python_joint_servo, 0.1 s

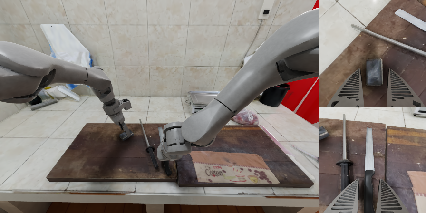R joints 62 -14 -139 -129 159 30 -50, 473 -8 77, 47 4 -88, 9 -100 0, 52. L joints -53 29 136 -60 -82 42 -36, 651 240 75, 14 -16 -98, -75 -67 0, 74. Base. Camera 54 28 643, 84 0 -54, 0 -100 0
right.servo_j([1.090, -0.240, -2.421, -2.257, 2.783, 0.524, -0.879])
right.gripper.move(0.052)
left.servo_j([-0.922, 0.498, 2.370, -1.042, -1.436, 0.731, -0.632])
left.gripper.move(0.074)
base.move(0.000, 0.000, 0.000)

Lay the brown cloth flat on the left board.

right.servo_j([1.117, -0.255, -2.406, -2.277, 2.798, 0.510, -0.888])
right.gripper.move(0.053)
left.servo_j([-0.943, 0.504, 2.370, -1.058, -1.436, 0.743, -0.636])
left.gripper.move(0.075)
base.move(0.000, 0.000, 0.001)
